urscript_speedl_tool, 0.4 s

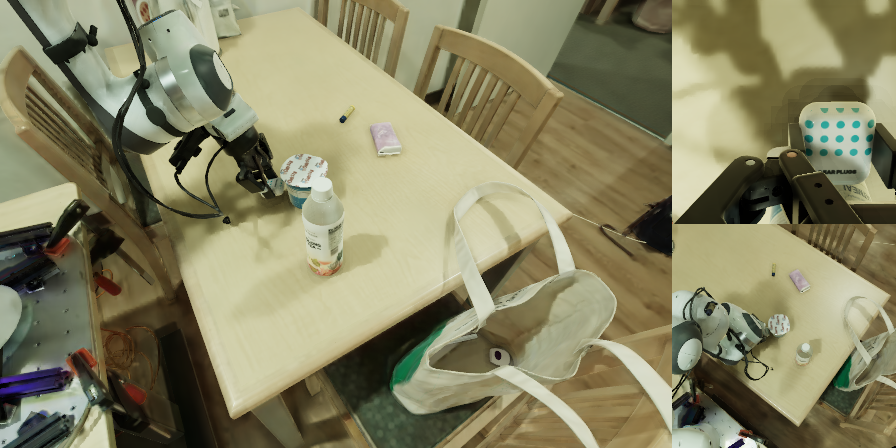R -140 529 529, 34 94 -3, 7 1 100, 44. Camera 556, 0 78 63, 100 0 0

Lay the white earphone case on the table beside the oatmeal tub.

speedl(in_tool([-0.027, 0.001, 0.010, 0.00, 0.00, 0.00]), a=5)
rq_move(243)
